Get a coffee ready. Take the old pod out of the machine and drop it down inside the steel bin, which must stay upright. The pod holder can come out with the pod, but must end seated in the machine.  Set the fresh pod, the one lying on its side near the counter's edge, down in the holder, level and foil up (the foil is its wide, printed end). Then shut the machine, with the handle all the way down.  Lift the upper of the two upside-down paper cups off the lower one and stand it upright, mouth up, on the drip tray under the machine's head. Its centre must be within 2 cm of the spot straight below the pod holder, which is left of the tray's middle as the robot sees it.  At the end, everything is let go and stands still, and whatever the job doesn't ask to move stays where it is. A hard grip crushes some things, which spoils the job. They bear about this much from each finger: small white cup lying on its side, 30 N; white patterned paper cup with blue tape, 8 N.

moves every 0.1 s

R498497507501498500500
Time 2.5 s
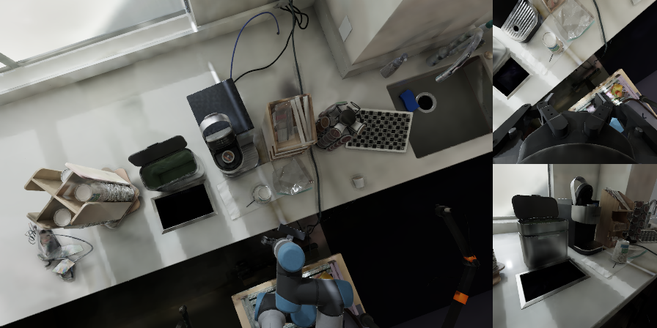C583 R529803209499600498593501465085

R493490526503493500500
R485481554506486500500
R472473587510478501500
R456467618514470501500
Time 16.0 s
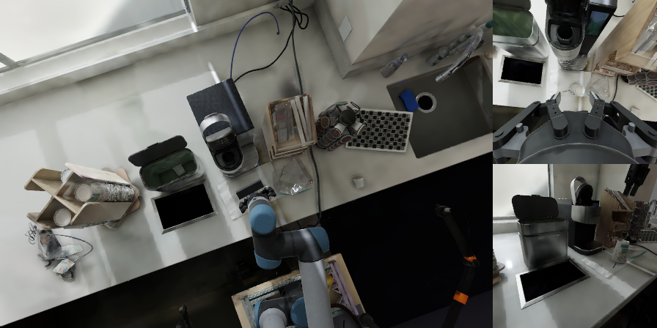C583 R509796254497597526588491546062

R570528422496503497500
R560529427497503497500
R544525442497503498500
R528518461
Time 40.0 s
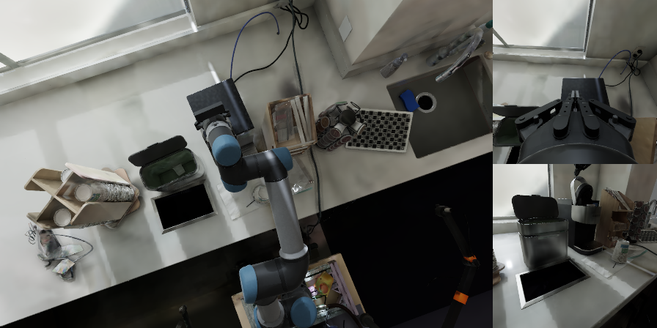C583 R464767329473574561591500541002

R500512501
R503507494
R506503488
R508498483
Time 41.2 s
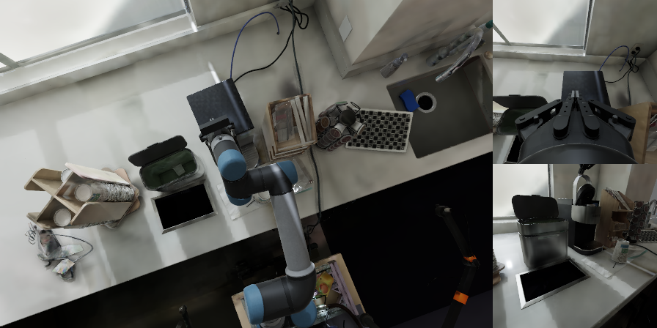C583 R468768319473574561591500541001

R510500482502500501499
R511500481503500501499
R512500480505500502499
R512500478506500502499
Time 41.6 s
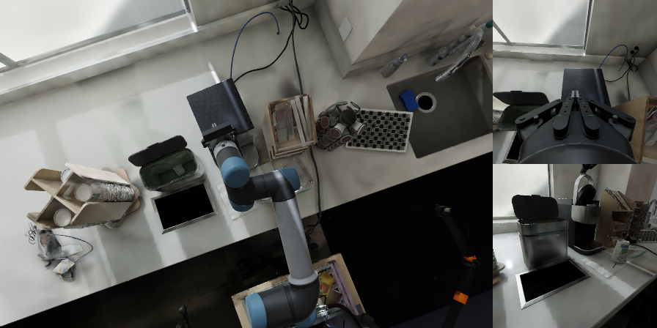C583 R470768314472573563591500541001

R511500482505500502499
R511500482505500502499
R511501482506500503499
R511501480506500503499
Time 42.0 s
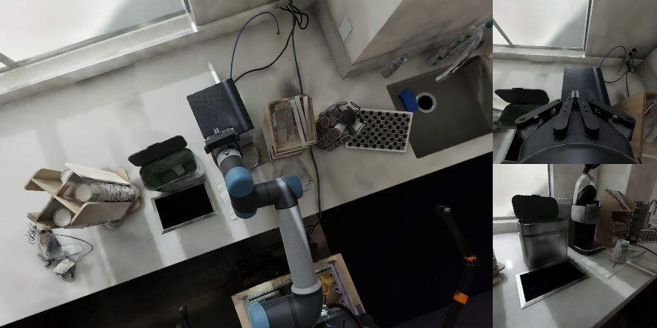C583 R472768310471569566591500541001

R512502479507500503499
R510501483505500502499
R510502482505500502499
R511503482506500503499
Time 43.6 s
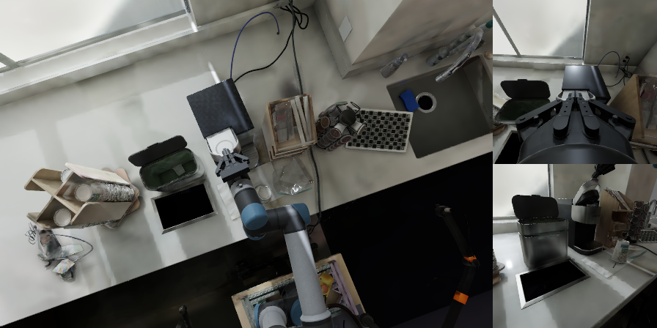C583 R479775294466553577591500541001

R509509486506500503499
R509510486506500503499
R508511486506500503499
R509513485506500503499
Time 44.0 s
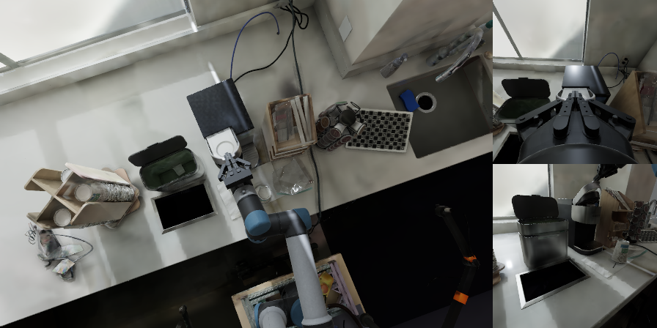C583 R480778291464548580591500541001

R509514484507500503499
R508511487506500502499
R507512488507500503499
R507512488508501503499
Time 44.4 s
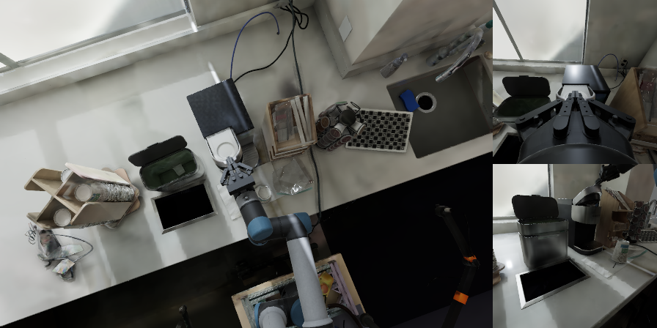C583 R482782288463544582591500541001

R508514487509501504499
R508516487509501504499
R507512489508500504499
R507513490508500504499
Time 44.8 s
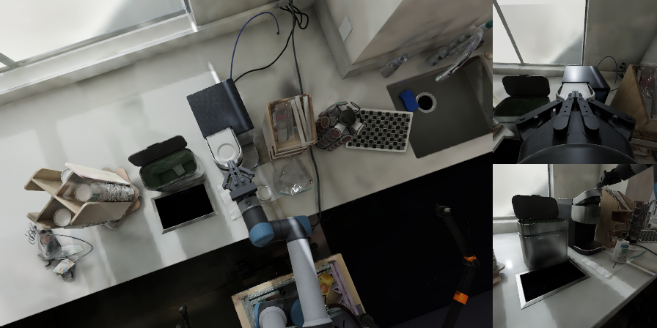C583 R483785285462537585591500541001

R506513490508500504499
R506514491508500503499
R506516491508500503499
R505516492507500503499
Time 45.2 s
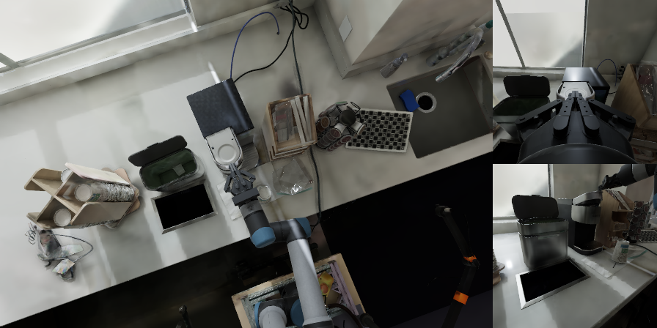C583 R484788283461530587591500541001

R505513494506500503499
R504512495505500503499
R504512496505500502499
R504511496505500502499
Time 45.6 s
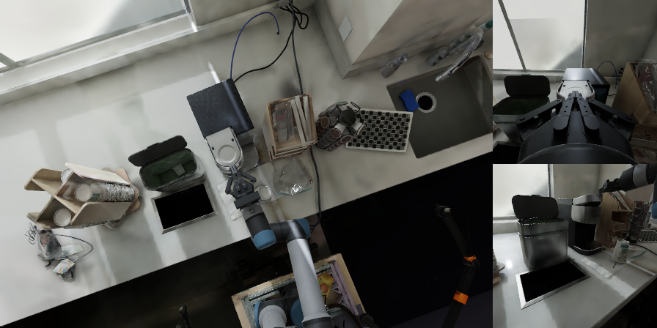C583 R485791281460525588591500541001

R504511497504500502499
R504510497504500502499
R504510497504500502499
R503509498503500501499
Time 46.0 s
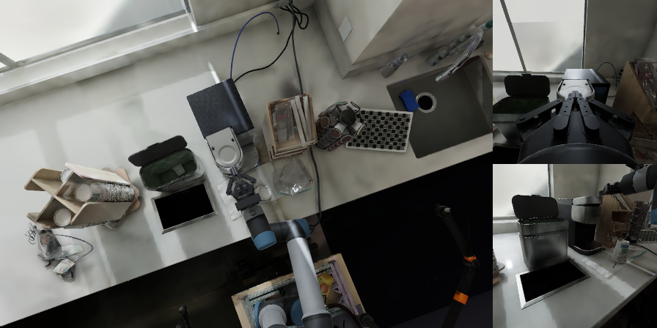C583 R485794280460521589591500541001

R503508498503500501499
R503507498
R503507498502501501499
R503506499
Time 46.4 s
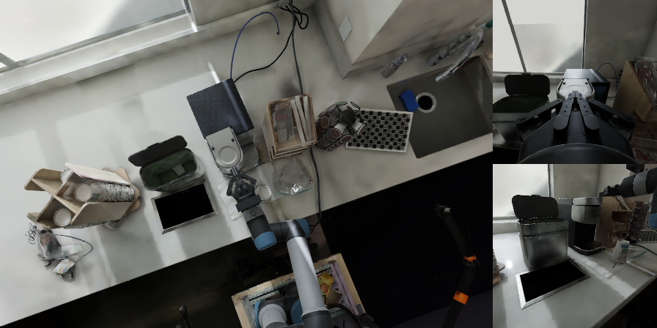C583 R485795280460519590591500541001

R503506499502501501499
R502505499
R502505499
R502505499
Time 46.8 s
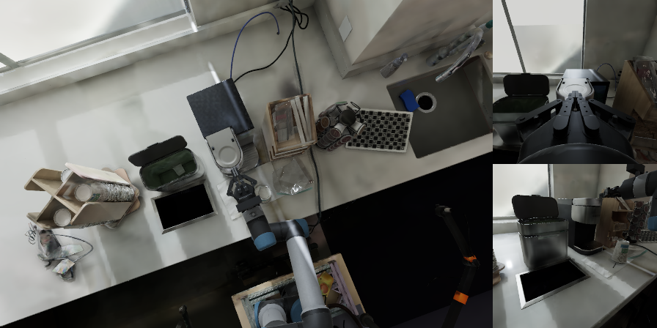C583 R486796280460517590591500540001

R501505499501500501499
R501505499
R501505499
R502504499502500501499
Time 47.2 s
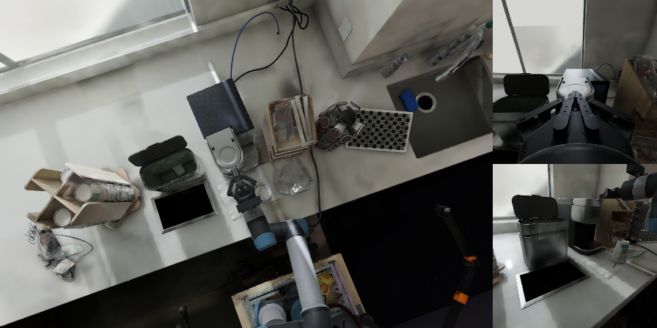C583 R486797280460516590591500540001

R502504499
R502505499
R502506499
R502505499
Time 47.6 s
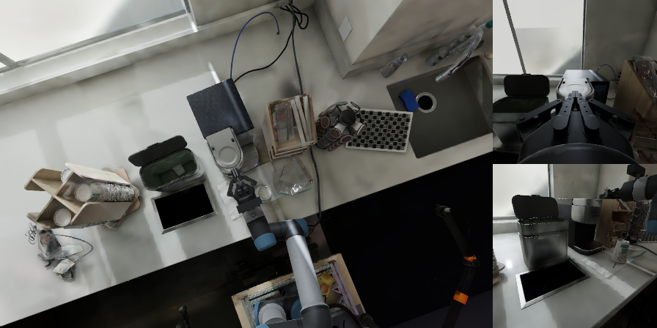C583 R486797279460514591591500540001

R502505500
R502505500
R502505500
R502505500
R502505500
R502505500
R502505500
R502505500
R502505500
R502505500
R502505500
R502505500
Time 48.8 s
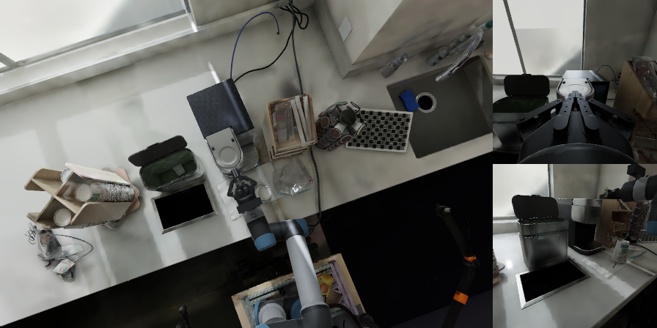C583 R486797279460514591591500541001

R503500497499500500540
R504495494499500500540
R505490492499500500540
R506485489500500500540
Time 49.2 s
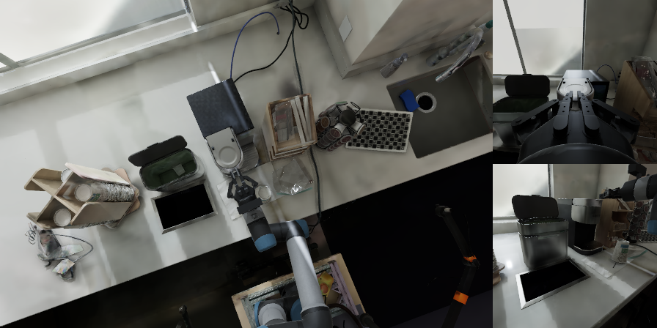C583 R486796278460514590591500541019

R507482488500500500540
R508480487500500500540
R506484490500500500540
R505489493500500500540
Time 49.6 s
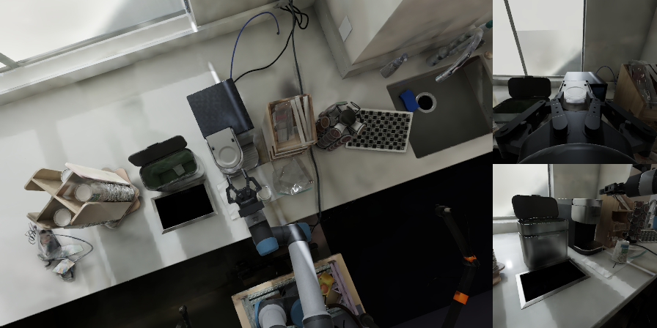C583 R487792276460514590591500541056

R504493496500500500536
R503496498500500500523
R503498498500500500509
R502499499
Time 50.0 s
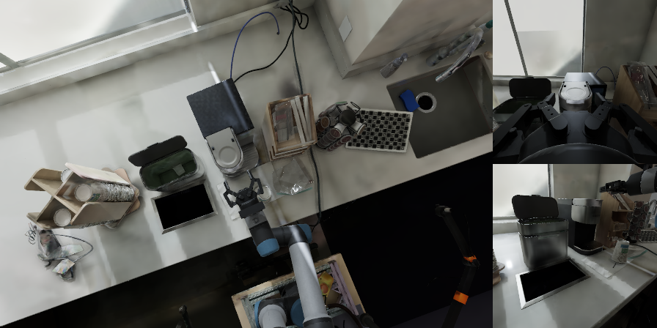C583 R487791275460514590591500541084

R502499499
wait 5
R499503500
R499509501497499500500
R499520501492497500500
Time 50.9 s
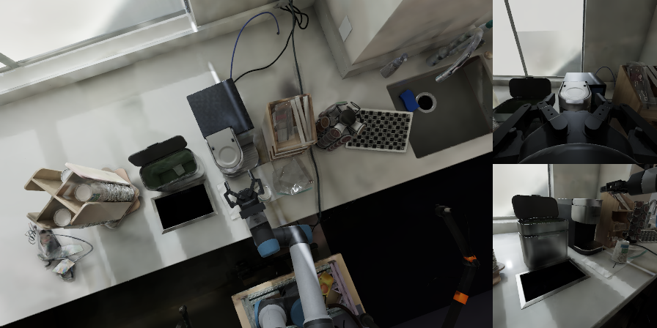C583 R488792275459515590591501541085

R498533500487494500500
R498547499481492501500
R498558495475490503500
R498568490470488506500
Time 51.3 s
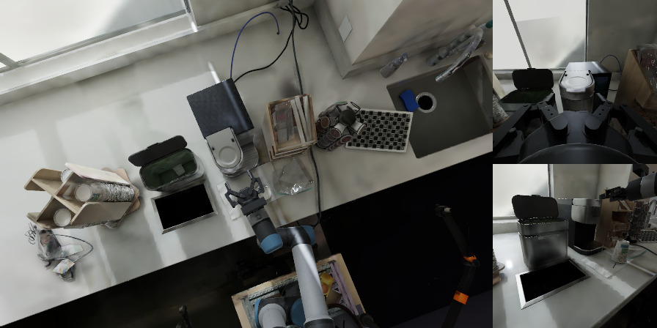C583 R488802275454527585589507546085

R498574483465487509500
R498578475461486512500
R499577466458486517500
R499573459455486521500
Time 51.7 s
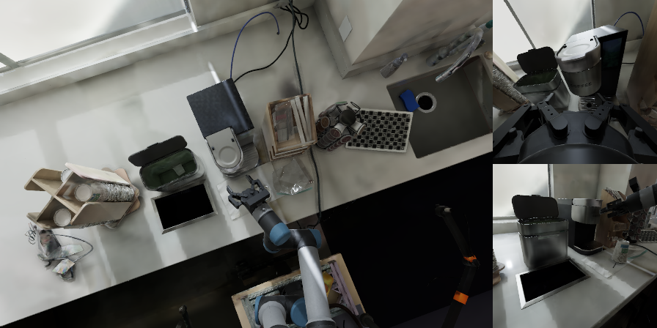C583 R487820270442547567581530550085

R499565453454488526500
R500554449453490531500
R500541448453493536500
R502527450453496540500
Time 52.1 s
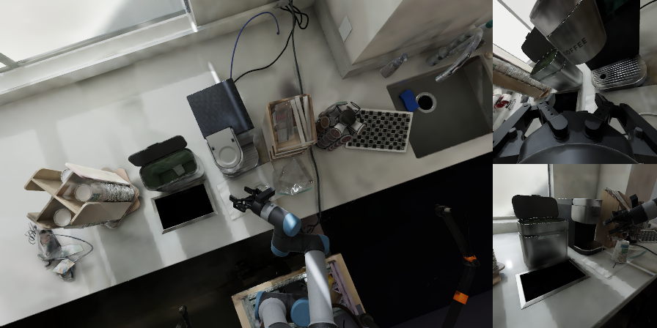C583 R487835258425552541566565538085

R504513455454500543500
R508501463456503545500
R512491472458507546500
R517484482461510546500
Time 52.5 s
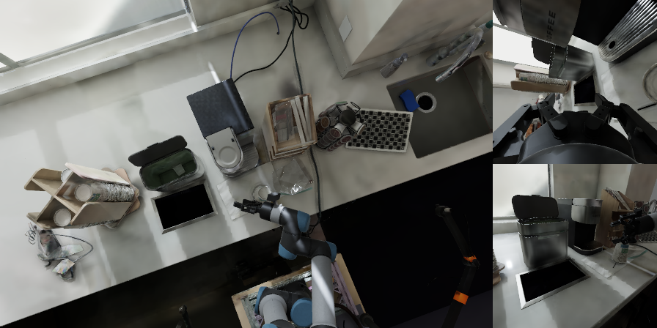C583 R489837248409534525537593507085

R522481491463513545500
R527479499466515544500
R531480505470517541500
R533482510473517537500
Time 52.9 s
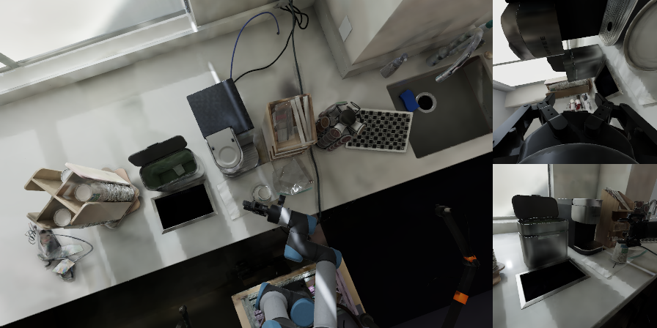C583 R493833246405511528505598480085

R533486512477517533500
R531489512481515527500
R527493511485513522500
R520495509489509515500
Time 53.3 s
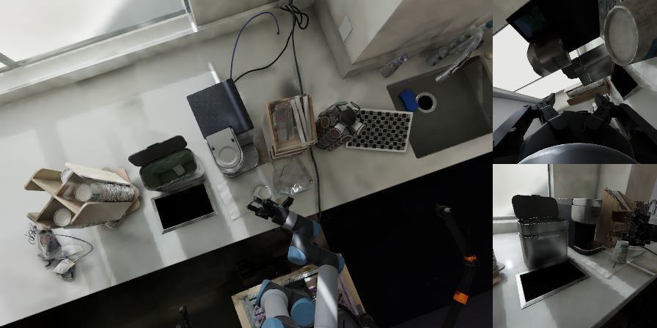C583 R502829249409491541474589462085

R513497506493506510500
R508499503496503506500
R504499502498502503500
R502500501
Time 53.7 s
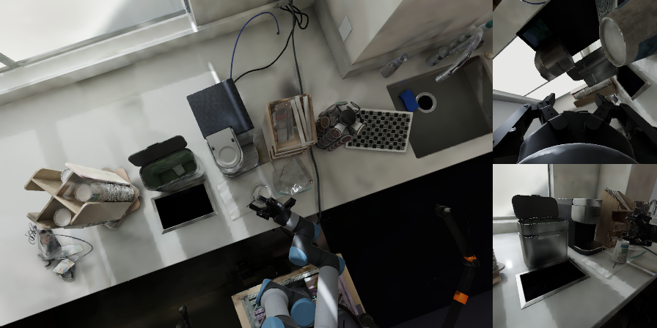C583 R504828250412488545467585459085

hold
R500499500499501501500
R499495501498501505500
R498490501495503510500
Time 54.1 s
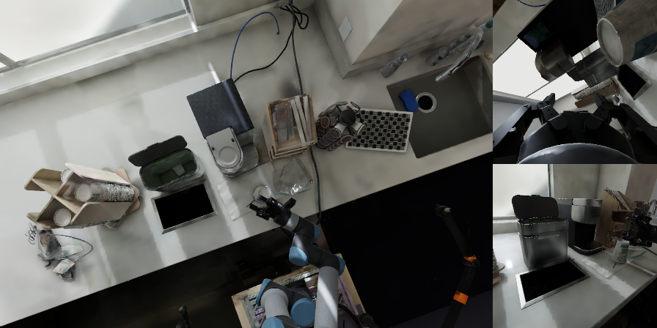C583 R504829250412487546466584459085

R497485502492504516500
R497482503488507522500
R499482505484510527500
R502486508480513531500
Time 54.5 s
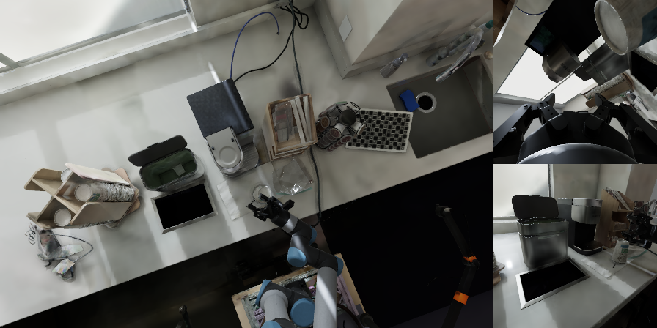C583 R504824252418477553449573454085

R507492510476516533500
R513502511473520534500
R518513511470522533500
R523525508468525530500
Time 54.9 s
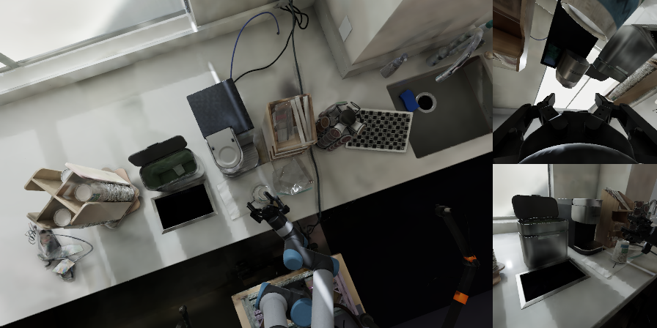C583 R507823255436470570425544451085

R526536505467526527500
R528544499467526523500
R528550494468525519500
R527551488470524515500
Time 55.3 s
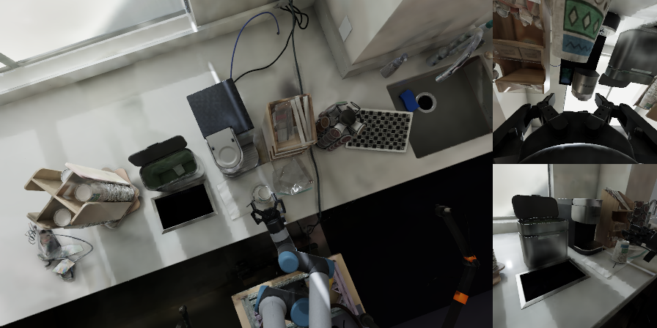C583 R514833256459481589409515461085

R524549485474521511500
R520542484478517507500
R514532486484512505500
R508521490490508503500
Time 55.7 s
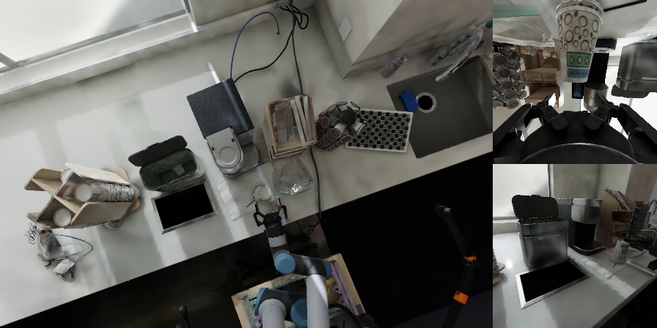C583 R520843253474496596404502474085

R504512493495504502500
R501506496498502501500
R499502498
R498501499
